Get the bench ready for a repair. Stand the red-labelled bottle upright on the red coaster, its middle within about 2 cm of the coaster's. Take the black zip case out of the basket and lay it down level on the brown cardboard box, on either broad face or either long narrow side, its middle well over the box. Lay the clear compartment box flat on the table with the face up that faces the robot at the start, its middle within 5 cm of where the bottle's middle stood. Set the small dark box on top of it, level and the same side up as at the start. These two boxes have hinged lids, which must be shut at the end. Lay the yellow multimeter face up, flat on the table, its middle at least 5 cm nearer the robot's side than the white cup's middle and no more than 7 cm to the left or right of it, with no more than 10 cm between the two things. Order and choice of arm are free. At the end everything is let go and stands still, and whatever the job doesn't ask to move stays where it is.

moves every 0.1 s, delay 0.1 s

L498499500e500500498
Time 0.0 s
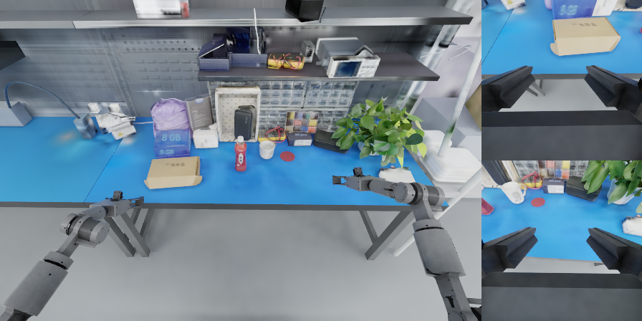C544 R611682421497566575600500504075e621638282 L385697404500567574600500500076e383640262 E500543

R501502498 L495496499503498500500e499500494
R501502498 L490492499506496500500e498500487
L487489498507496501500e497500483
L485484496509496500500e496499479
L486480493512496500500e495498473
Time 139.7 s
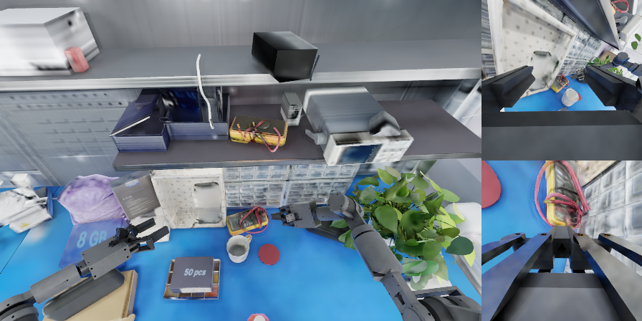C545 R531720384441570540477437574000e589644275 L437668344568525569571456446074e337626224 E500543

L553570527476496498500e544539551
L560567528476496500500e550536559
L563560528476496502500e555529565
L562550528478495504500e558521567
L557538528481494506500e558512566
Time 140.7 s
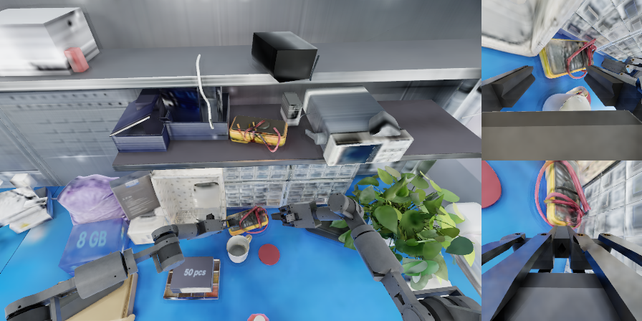C545 R531720384441570540477437575000e589644275 L485716370547574548583445504074e385644279 E500543

L504499505e507498506
hold
hold
hold
hold
R499505503501500500518 L499506502500500500476
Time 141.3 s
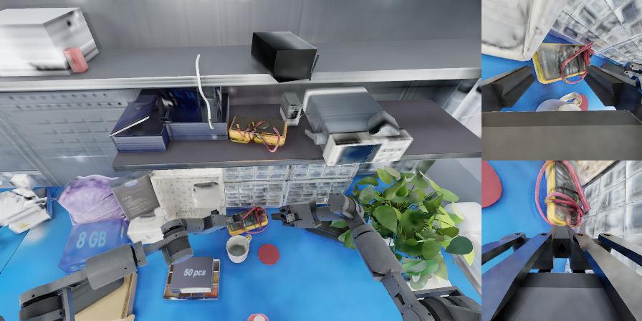C545 R531720384441570540477437575000e589644275 L488715373545575548584446505074e389642283 E500543

R497509507501500499518 L498511504500500500476
R497510509500500499516 L498512504500500500483
R496510510e505498513 L498512504
R497509510e505498512 L498512504
R498509509 L498512504e498497508
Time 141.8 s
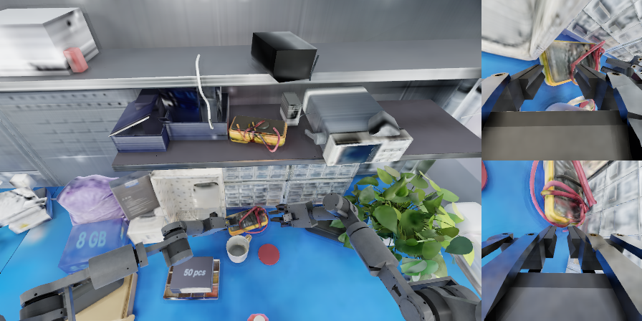C545 R529724387442570541477437574017e590643279 L486721374544576547585447506048e390642284 E500543

R497510510501501499500 L498513504e498497509
R497509509 L498511505
R495505504 L501507504
R494503501 L504504504
R494500500 L506501502
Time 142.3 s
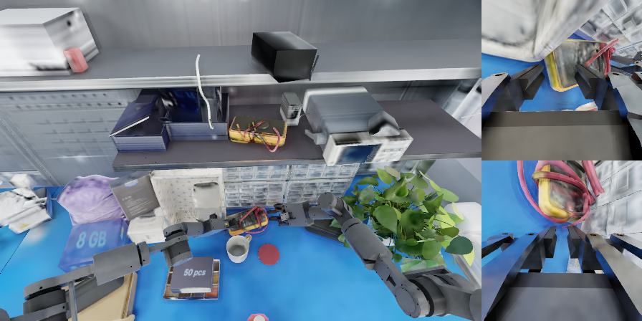C545 R528729391443571542477437574017e589642284 L485727376544576547585447506048e390641287 E500543

R495500499 L506499501
R495499498 L506498501
R495498497 L505497501e500497507
R495499496e504502497 L505496500e499497508
R496499497e505502498 L505496501
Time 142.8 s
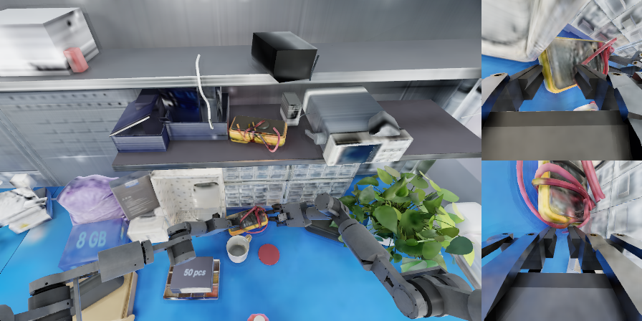C545 R526729391443571542476437574017e588642284 L487727377544577547585448506049e392640288 E500543

R498498498 L505496500
R498498498 L504496499
R499493496 L503492497
R500488494 L504487496
R501487493 L504486495
